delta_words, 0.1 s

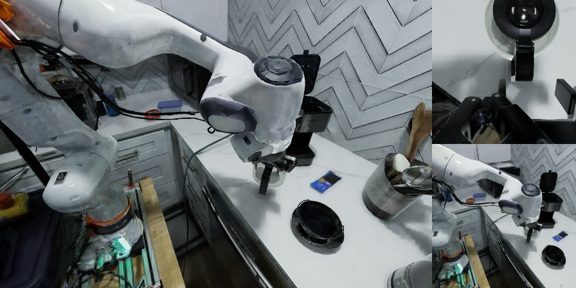R 149 373 398, 18 91 37, 91 0 -42, 59. Camera 519, -1 57 82, 100 2 0

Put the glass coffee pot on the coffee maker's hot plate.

R right 7 down 33 away 16 tipaway 0 close 1
